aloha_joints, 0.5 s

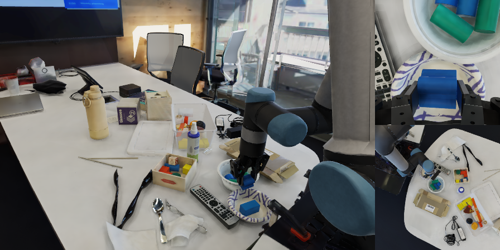R joints -206 -67 146 -168 -90 -6, 363 -30 109, -1 0 -100, -34 -94 0, 38. Camera 34 550 618, 65 -61 -45, -67 -74 3
[-3.598, -1.177, 2.548, -2.941, -1.572, -0.110, 0.45]

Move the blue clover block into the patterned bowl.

[-3.597, -1.027, 2.549, -3.092, -1.571, -0.109, 0.00]
